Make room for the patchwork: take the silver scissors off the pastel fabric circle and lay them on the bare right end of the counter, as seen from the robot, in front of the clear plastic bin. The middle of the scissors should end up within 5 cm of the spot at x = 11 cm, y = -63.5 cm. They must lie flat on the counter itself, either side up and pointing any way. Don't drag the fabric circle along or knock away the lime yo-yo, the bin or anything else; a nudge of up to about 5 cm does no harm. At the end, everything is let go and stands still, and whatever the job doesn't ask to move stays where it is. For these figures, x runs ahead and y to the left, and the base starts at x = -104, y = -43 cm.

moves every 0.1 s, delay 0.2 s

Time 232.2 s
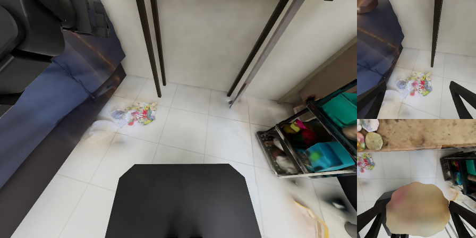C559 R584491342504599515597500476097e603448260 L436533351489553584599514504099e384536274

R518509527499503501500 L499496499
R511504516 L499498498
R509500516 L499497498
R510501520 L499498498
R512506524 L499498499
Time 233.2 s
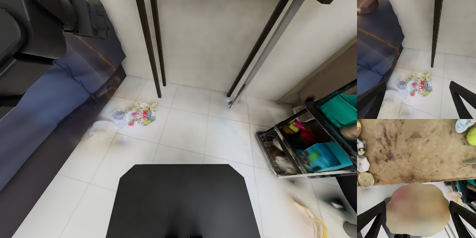C559 R594497359503599516596502473097e600454274 L436534351489553584599514505099e384537273

R505505510
R504500509 L500497500
R504503509
R503506508
R503505507
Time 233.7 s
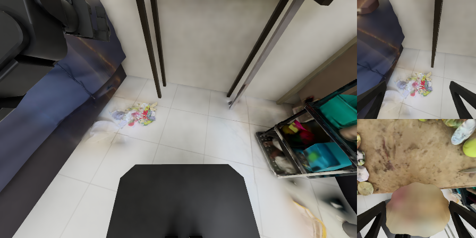C559 R598501361503599516596501471097e599459275 L437538351490553584599514503099e384540275

R504508507
R502503505
R502503505
R501500504
R500502503
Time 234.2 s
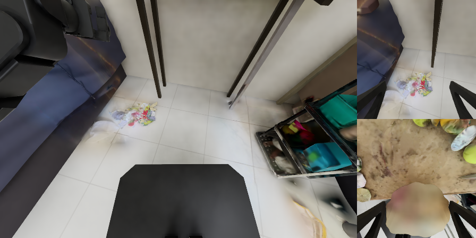C559 R599503364503599515596501471097e598460277 L437538351490553584599514503099e384540275

R500503502
R500503501
R500503501
R500503501
R499502501
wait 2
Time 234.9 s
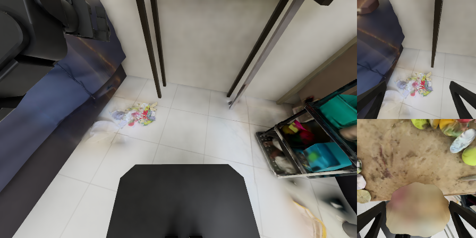C559 R600503364504599515596501470097e597461278 L437538351490553584599514503099e384540275

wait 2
R502500503500500500500
R504502505
R508506509
R510509511
R510512510
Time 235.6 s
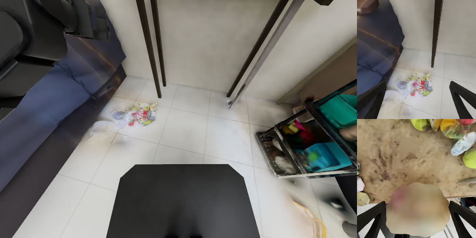C559 R600505366504599515596500471097e597462279 L437538351490553584599514503099e384540275

R507511507
R505507504
R504506502e510509503
R504506501e512510502
R500509500499500504500
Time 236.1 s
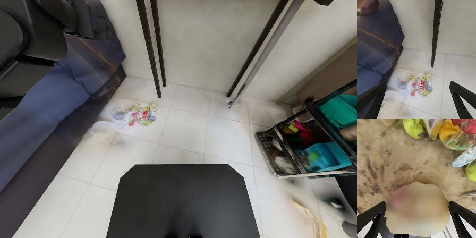C559 R603510369506599515596498471097e597465283 L437538351490553584599514503099e384540275

R505509498
R503507499
R503504498e511506499
R503504498e512507498
R500506498
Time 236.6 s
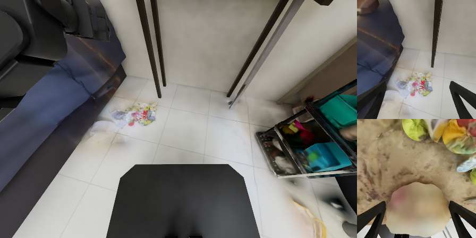C559 R604513370506599515595498470097e599468284 L437538351490553584599514503099e384540275

R501504498
R501502497
R502502497
R502502497
R502501498
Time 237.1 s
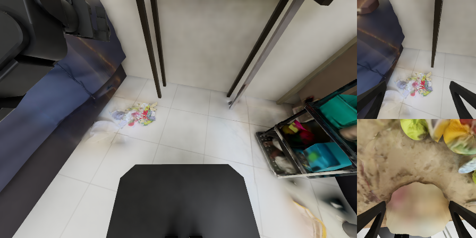C559 R603514370506599514596499470097e600470284 L437538351490553584599514503099e384540275

R502501498
R501500498
R502501498
R501501498
hold
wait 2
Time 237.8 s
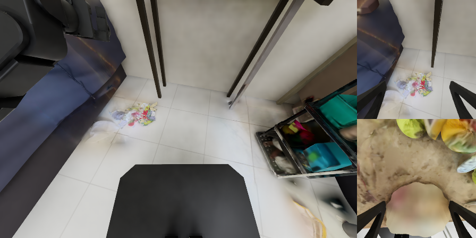C559 R604515370505599514595499470097e601470284 L437538351490553584599514503099e384540275

hold
hold
hold
R500499500
R500500500
hold
R500500500
R500501500
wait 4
R500499500500500500504
hold
hold
hold
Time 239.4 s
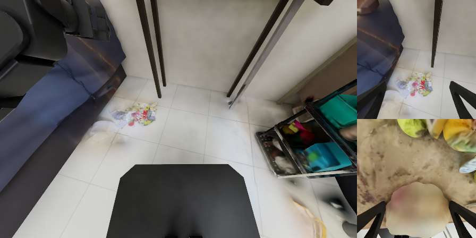C559 R604516370505599514596500471098e602470284 L437538351490553584599514503099e384540275

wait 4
R500496500
R500494500
R500489500
R500483500
R500473497
R500462495502501497500
R498463486503501496500
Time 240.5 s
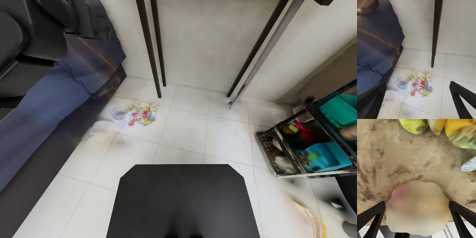C559 R604515369501599512596502471099e601469283 L437538351490553584599514503099e384540275

R497475488
R498488494 Le500499496
R502492499
R503487499e499487500 L502497499e500491499
R500480489e505480490 L503487501e500490498
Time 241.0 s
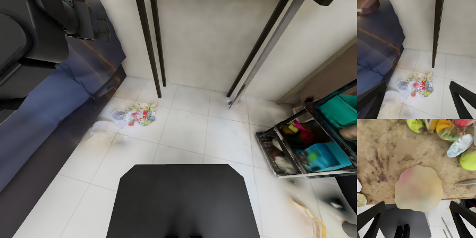C559 R602505365503599515596501471099e599462278 L437540351489553584599515503099e384541274

R500479489 L503487500e501490499
R501478493 L502489501e500490499
R502477498 L503493501
R502483499e499487498 L503494500e501491500
R503485499 L502491500e500490502
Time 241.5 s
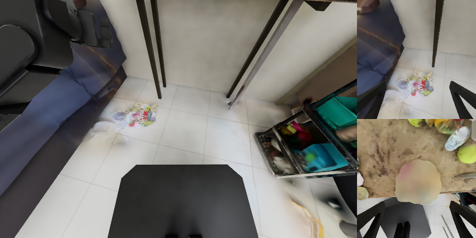C560 R598504366503599514596501473099e598461280 L433542351488553584599515505099e382543272

R503488500 L502490500
R503491500 L502492500
R503493500 L502497500
R503493500 L502498500
R503493500 L502498500
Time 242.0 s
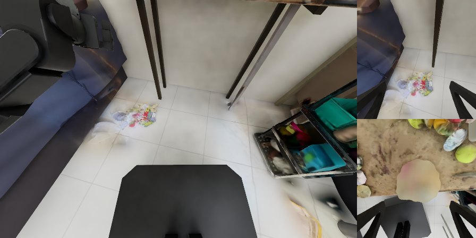C559 R598503361503599514596501472099e597459275 L433542349489553584599515504099e380542271

R503493500 L502498500
R502493500 L502497500
R501494500 L502498500
R501496500 L502498500
R501497500
R500498500
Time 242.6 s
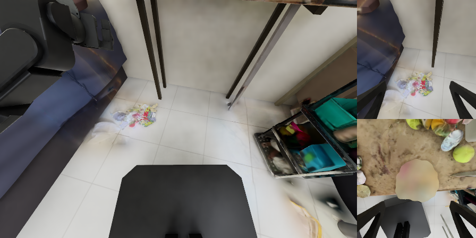C559 R598502361504599515596501471099e597459274 L433541349489553584599515504099e380541271

R500498500
R501498500
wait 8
R500498497507500498496
R499497493515499496500
R495498485515496497493
R493503484513496497500e539513474
R490504486513496496493e538519480
R483506488514493499495
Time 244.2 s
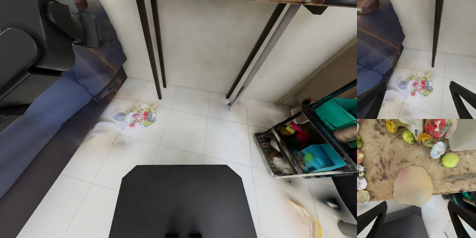C559 R601498360512593536595500468093e604458266 L433541349489553584599515503099e380541271

R488508488513495496493
R489504487514495496500
R490497486516495496493e529524485
R490499486516496497500e528527488
R487508487514495499493
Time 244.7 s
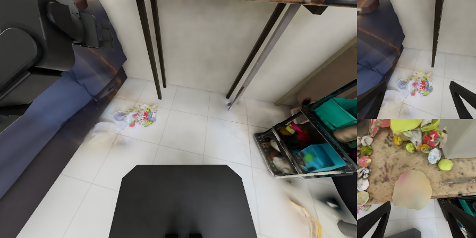C559 R600497356519577562596500471081e618465256 L433541349489553584599515503099e380541271

R489512487512495496500
R489505488514495495494
R491505488514496496500
R491508488514496496493
R492507487514497496495
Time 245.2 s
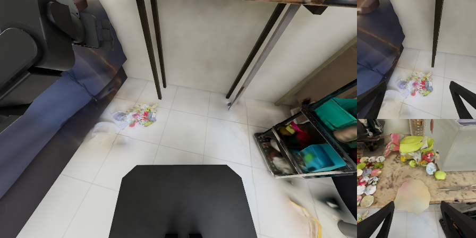C559 R599494351521552583597502474070e628475250 L433541349489553584599515503099e380541271

R492506486514497496493
R490505487514496496495
R491507488512497497493
R493507490510497497495
R493505492508497497500
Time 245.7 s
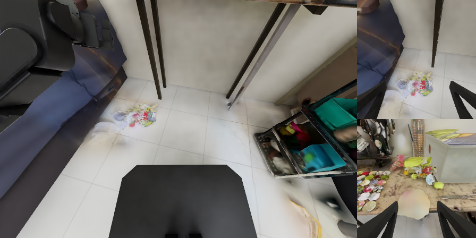C559 R598493346523523595597501476058e634483247 L433541349489553584599515503099e380541271

R496504491509498498500
R495504491510498498500
R495506491508498498500
R495506495503498499500
R497505497
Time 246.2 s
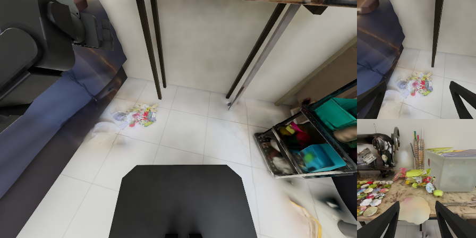C559 R596492342522502598598500478055e636489246 L433541349489553584599515503099e380541271

R498503498
R498503498
R498503498
R498503498
R499504499
R500503499
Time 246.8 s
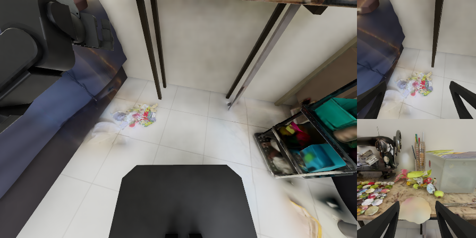C559 R596492342521500598598500479055e637491246 L433541349489553584599515503099e380541271

R499501500
hold
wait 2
R500507500502500507495
R500514500503500515495
R500519500502500517500
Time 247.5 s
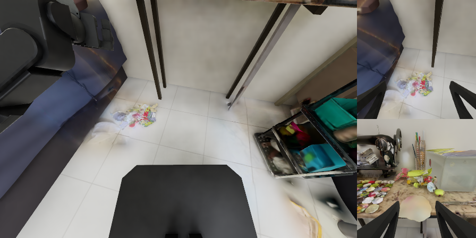C559 R595494341521500598598502479054e637492246 L433541349489553584599515503099e380541271

R500513500504500517500
R499511500504499517500
R501513500503500517500
R503511501504501517500
R503510503504501517500e502538505
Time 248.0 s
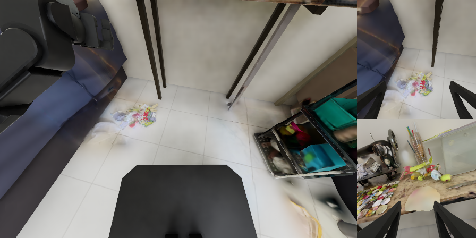C559 R595503341520501598593533481050e639505248 L433541349489553584599515503099e380541271

R506511503503501518500e500552509
R502512505504500519500
R498509505504500519500
R499508505503500520500e487554514
R498510506504499520495
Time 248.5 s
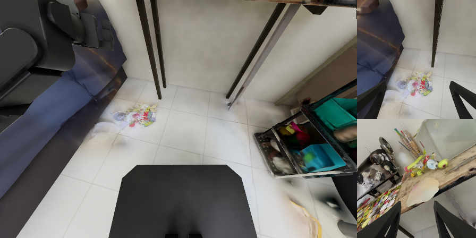C559 R596509341521499598578560483050e640525250 L433541349489553584599515503099e380541271

R499510505504500519495
R502510505502500519500
R499509506503499520500
R501510506503500520500
R501510506502500520500e466547516
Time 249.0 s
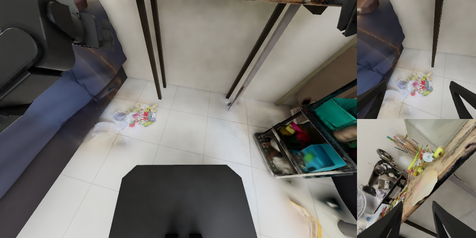C559 R595512342520498598556582490045e632549255 L433541349489553584599515503099e380541271

R500509506502500520500e462544518
R499507506504500520500
R501508506503500519500
R502508507502500520500e457532518
R499507507502499520500e450530523
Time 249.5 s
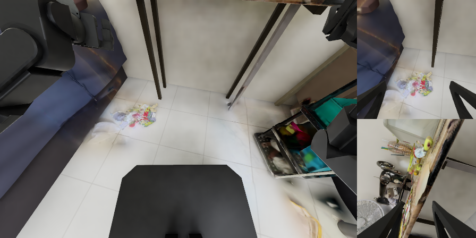C559 R596516343521498598527596496045e617570262 L433541349489553584599515503099e380541271

R497504507504499521500
R500500505503500512495
R501498504501500504500
R501497504
R501498504e496498506
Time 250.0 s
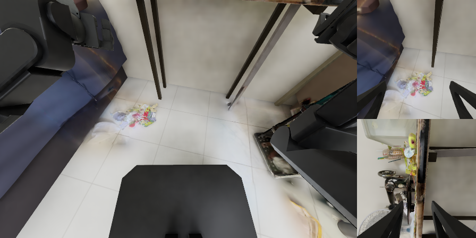C559 R595519344520500598501600500041e600582268 L433541349489553584599515503099e380541271

R500498504e496498506
R499496503
R497497503
R499499502
R498500501
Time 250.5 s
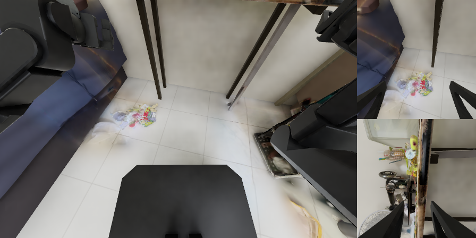C559 R596518344521499598502600501040e600581269 L433541349489553584599515503099e381541271

hold
hold
R501498500
hold
hold
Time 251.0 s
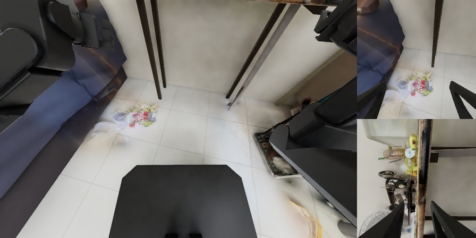C559 R596518345521499598501600500040e599581269 L433541349489553584599515503099e381541271

R502499505499500501484
R503499510499500501484
R503499514500500501493
R502502515e494498506
R501502510e493499507
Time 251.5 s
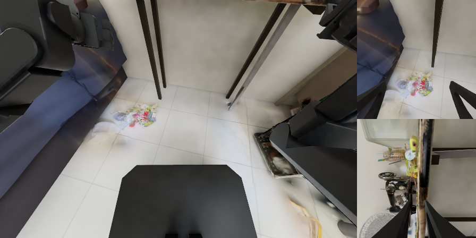C559 R597518347521500598500600500023e599580270 L433541349489553584599515503099e381541271

R496500509
R498499508
R501501508
R501500505
R502499505
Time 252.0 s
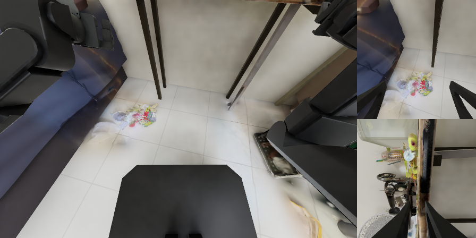C559 R598518352521500598499600500023e598580272 L433541349489553584599515503099e381541271

R502499506
R502500506e498498503
R501500505e497498503
R498498503
R497500502
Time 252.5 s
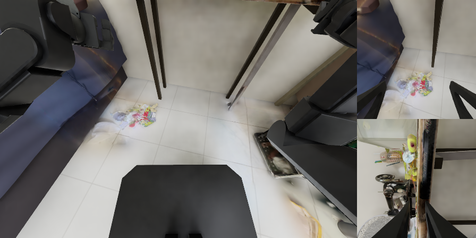C559 R599518354522500598500600500023e598580273 L433541349489553584599515503099e381541271

R498500501
R498500501
R498500501
R498500500
R498500500
hold
hold
R499500500500500499493
R499500500500500500493
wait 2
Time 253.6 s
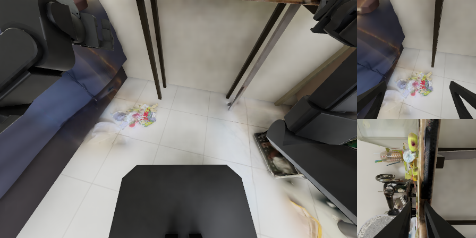C559 R599518355521500598500600500018e597579273 L433541349489553584599515503099e381541271

hold
hold
R500499500500500500493
R499498500500500500493
hold
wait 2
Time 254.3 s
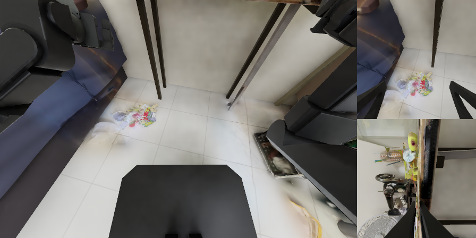C559 R599518355521500598500600500007e597579273 L433541349489553584599515503099e381541271

hold
R500499500500500500493
R500499500500500500493
hold
hold
hold
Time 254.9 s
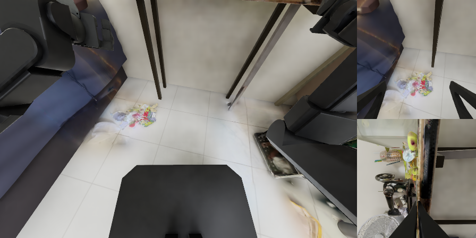C559 R598518355521500598500600500001e597579274 L433541349489553584599515503099e381541271

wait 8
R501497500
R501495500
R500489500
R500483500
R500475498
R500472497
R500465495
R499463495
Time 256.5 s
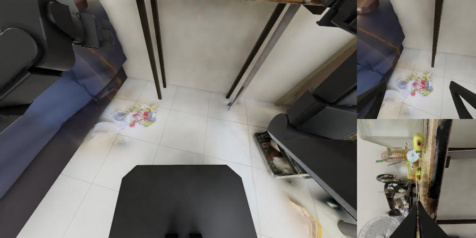C559 R599514354521502598500600498000e597575278 L433541349489553584599515503099e381541271

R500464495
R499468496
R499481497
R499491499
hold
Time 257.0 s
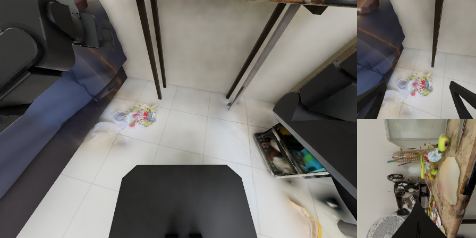C559 R598499352522500598499600500000e597564287 L433541349489553584599515503099e381541271

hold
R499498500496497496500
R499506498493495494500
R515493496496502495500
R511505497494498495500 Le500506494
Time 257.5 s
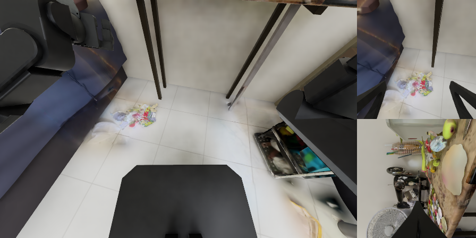C559 R594499352515502599502600497000e600563286 L433541349489553584599515503099e381542271

R502506499495497496500
R507501498496502497500e508491491 Le500497494
R504485498e502484500 L499492500e497486496
R502480498e501483501 L498491500e497485496
R502482499 L497493500
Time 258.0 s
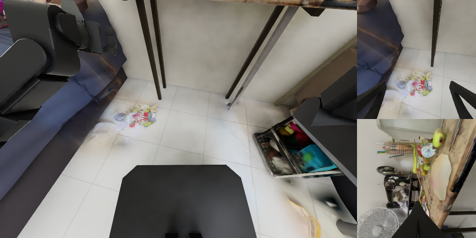C559 R597504352513509599508599490000e608561280 L434544349490553584599514503099e382546270

R501483499e502484501 L496497499e498487496
R500499497496496496500e513486488 L496493500e498495492
R500499497496496496500e513487488 L495495499e499495492
R507496497497502497500 L495495500e498495492
R503491499e501487497 L498500499e499491494
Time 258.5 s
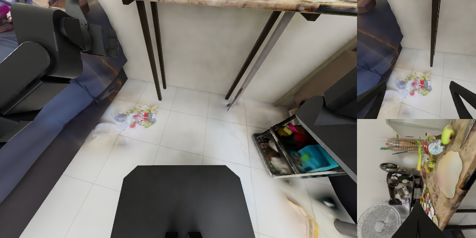C560 R596504354509510599510599489000e609560283 L434546351490553584599514503099e382546272

R501482498e501483499 L499492501e499485497
R500477498e502481502 L498491501e499484500
R499495497496496495500e514482489 L498493500e499493494
R499494497496496495500e513482489 L497495499e499493494
R507491497498501497500 L497494502e500493494
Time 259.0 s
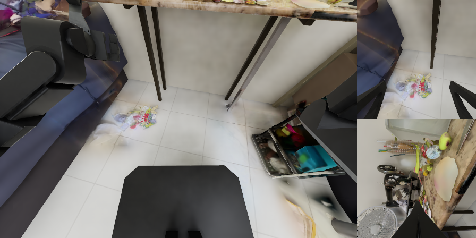C559 R598504355508513599513598486000e614558281 L436547350490552585599514503099e384546270

R503488498e501486497 L498500500e499490495
R501482498e501483499 L497492501e499484498
R501477498e502481501 L497491501e498483499
R500493497496497495500e513479490 L496494500e499491495
R500492497496497496500e513479491 L496495500e499491495
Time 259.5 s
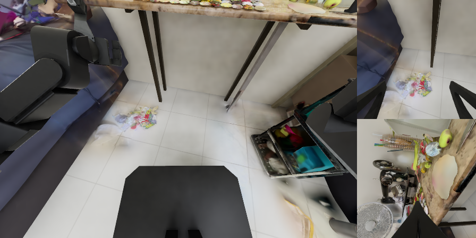C559 R596513354507516598516597483000e615563278 L434555350489552585599514504099e382554268

R507488497499501497500 L496496501
R502484498e502484498 L496498500e499489496
R502484499 L498494502e499487498
R501493498495497496500e512477490 L497496500e500491495
R501491498495497496500e512476491 L497497499e500490495
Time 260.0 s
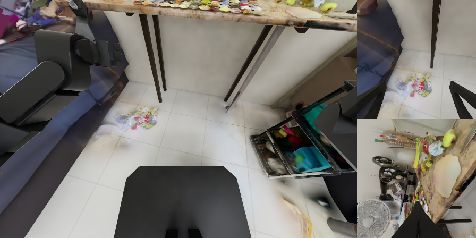C559 R597510353504518598521596481000e620557276 L435554349489552585599514504099e384552266

R507484498498501497500e509477495 L497496500e500488498
R502493498495497496500e513475491 L497492501e500490497
R501492499495497496500e512475492 L497493501e500490497
R508485499497501497500e510477495 L497496501
R503491500495497495500 L497497500
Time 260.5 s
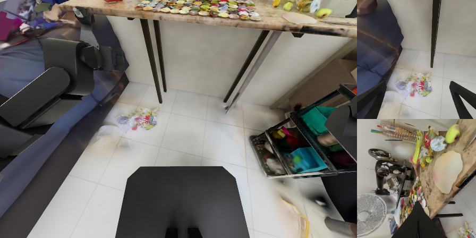C559 R595514353499525597527593477000e622556274 L434559350489553584599514503099e383555266

R502486500495497495500e514470495 L498497500e499490500
R509483498494498493500 L498495501
R503487499491493492500 L498498499
R508482499490494489500e523443490 L497497499e499495501
R511480499491495489500 L498495501
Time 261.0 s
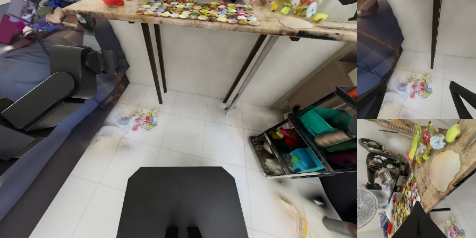C560 R593518351493536593538587469000e628547269 L434562348489552585599514504099e384557263

R508495501489494489500 L498497501
R509498501489494489500 L498498501
R510497501489495490500e506457491 L498498501
R511497502490495489500e502461495 L498498501
R505499503489493490500 L498498501
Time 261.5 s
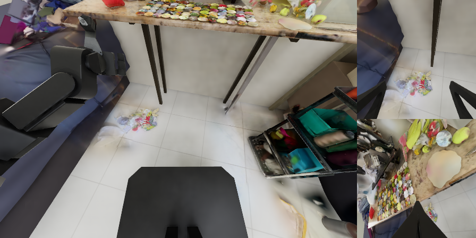C559 R595508352488554583558572462000e638516265 L436557351490554584599514503099e384551267

R512498503490496488500 L498498501
R513496504490496489500 L498498501
R510499504490495490500 L499498501
R510499505491495490500 L499499500
R508499505490494490500
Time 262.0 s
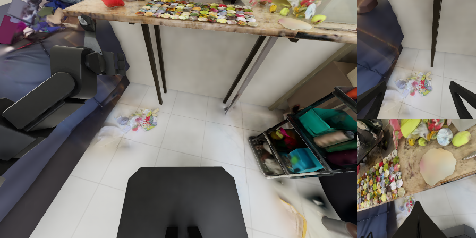C559 R595508353487572569576551461000e636497264 L435557351489553584599514503099e384551267

R505498507490493489500
R504498508490493489500
R505500508490494490500
R506500508491494490500
R506499508491494489500
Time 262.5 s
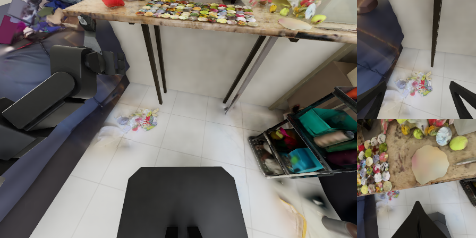C559 R597510355492586551589529466000e632485266 L435557351489553584599514503099e384551267

R506499509491494490500e481472508
R505499509491494490500e478470508
R508499509491495489500
R507503511491494490500
R508510517495498495500
